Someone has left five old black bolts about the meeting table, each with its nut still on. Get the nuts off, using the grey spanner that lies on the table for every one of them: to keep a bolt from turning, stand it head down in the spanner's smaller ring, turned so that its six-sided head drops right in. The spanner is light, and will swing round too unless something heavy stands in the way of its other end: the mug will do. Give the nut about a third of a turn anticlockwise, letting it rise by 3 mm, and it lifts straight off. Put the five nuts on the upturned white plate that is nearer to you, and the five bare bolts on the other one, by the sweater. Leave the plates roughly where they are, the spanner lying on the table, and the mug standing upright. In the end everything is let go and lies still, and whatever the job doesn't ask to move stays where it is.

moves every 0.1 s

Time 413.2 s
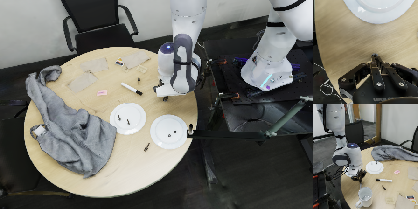C558 R514727399501600500400501490012e542559396

R498512500
R496511500
R495510500
R495510500
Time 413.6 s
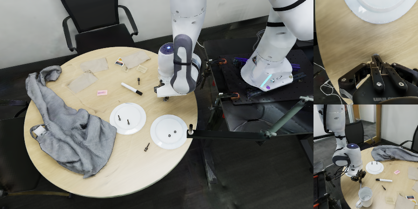C558 R514728399501600500400501490012e542560396

R495509500
R496508500
R497508500
R498508500
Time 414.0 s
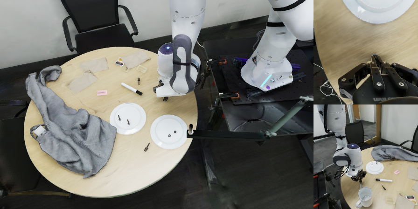C558 R513728399501600500400501490012e542560397

R498508500
R498507500
R498503501
R498500500
